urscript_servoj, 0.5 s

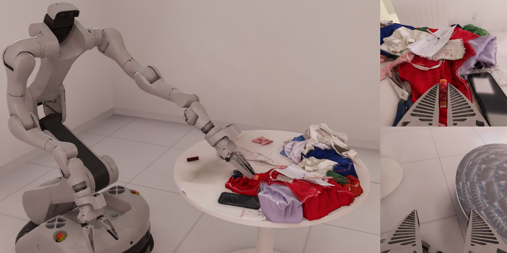R joints -68 0 0 -102 -1 -54 -1, 431 -240 -203, 50 -2 -86, 0 -100 3, 119. L joints 0 2 25 -39 -39 34 29, 841 190 59, 73 14 -67, 18 -98 0, 16. Base. Camera 1565 -1231 836, -55 76 -34, 81 58 0
servoj([-1.1855, -0.0072, -0.0023, -1.7794, -0.0157, -0.9373, -0.0092]) # right
rq_move(3) # right
servoj([-0.0081, 0.0429, 0.4334, -0.6827, -0.6886, 0.5964, 0.5116]) # left
rq_move(220) # left
set_base([0.000, 0.000, 0.0000])

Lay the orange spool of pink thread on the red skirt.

servoj([-0.1176, -0.0233, 0.4930, -0.4027, -0.6893, 0.4520, 0.4315]) # left
rq_move(229) # left
set_base([0.000, 0.000, 0.0001])
